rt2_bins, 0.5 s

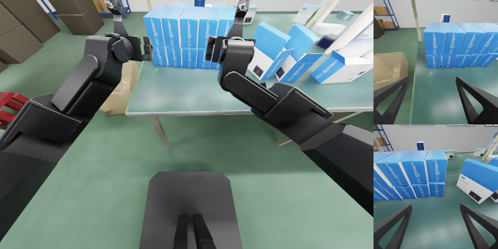R 658 -125 181, 93 -15 -34, -16 -99 0, 99. L 681 208 179, 92 -17 -34, -18 -98 -1, 99. Base. Camera 217 27 382, 50 -1 -87, 0 -100 0

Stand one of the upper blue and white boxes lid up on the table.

0 163 118 112 124 128 119 2 170 131 122 128 127 123 3 128 128 128
